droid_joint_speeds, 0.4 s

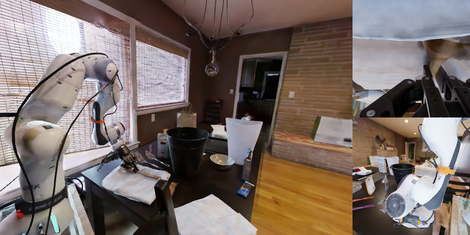R joints 18 28 17 -136 -67 122 158, 410 118 36, 24 -66 -71, 92 38 -4, 14. Camera 8 -625 549, 69 69 -20, 71 -70 3

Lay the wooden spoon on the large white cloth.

[0.08, -0.02, -0.07, -0.01, 0.03, 0.02, 0.00, 1.00]
